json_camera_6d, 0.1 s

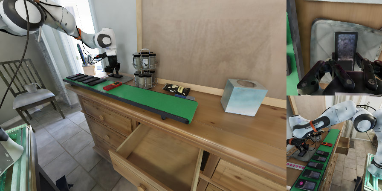R -244 -178 970, 3 88 47, 51 -42 75, 53. Camera 335, -4 -88 -47
{"arm": {"position": [-0.244, -0.178, 0.970], "rotation": [-0.859, -0.217, 0.463, 0.510, -0.420, 0.751], "gripper": 0.053}}

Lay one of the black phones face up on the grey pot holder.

{"arm": {"position": [-0.242, -0.172, 0.973], "rotation": [-0.841, -0.231, 0.489, 0.540, -0.410, 0.735], "gripper": 0.013}}
